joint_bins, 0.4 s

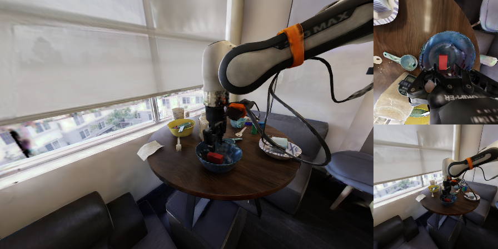R joints 22 16 -5 -96 0 112 11, 608 189 75, -2 -1 -100, -12 99 -1, 59. Camera 372 550 348, 69 -62 -38, -69 -72 -7

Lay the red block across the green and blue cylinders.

127 133 128 121 129 139 126 168
